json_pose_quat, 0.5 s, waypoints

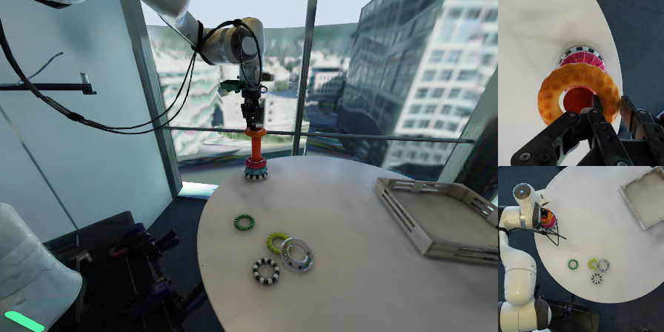R 683 127 213, -2 -1 -100, 16 99 -1, 25. Camera 212 -430 424, 56 68 -47, 77 -64 -1
{"arm": {"position": [0.683, 0.127, 0.213], "rotation": [0.009, -0.080, -0.997, 0.005], "gripper": 0.025}}

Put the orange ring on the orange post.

{"arm": {"position": [0.687, 0.128, 0.212], "rotation": [0.001, -0.080, -0.997, 0.002], "gripper": 0.000}}
